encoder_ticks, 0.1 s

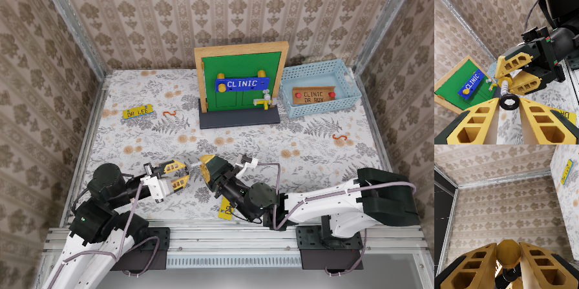R joints 85 81 35 56 39 91, 143 77 287, 70 70 12, 0 18 -98, 24. L joints -30 13 32 -28 36 37, 113 130 293, 41 -90 -12, -80 -29 -53, 23. Camera -181 22 950, 49 3 -87, 0 -100 -3
3012,2972,2443,2686,2489,3086,24,1702,2197,2416,1735,2454,2473,23

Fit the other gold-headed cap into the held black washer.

3012,2972,2443,2686,2489,3086,0,1689,2211,2413,1750,2429,2470,0
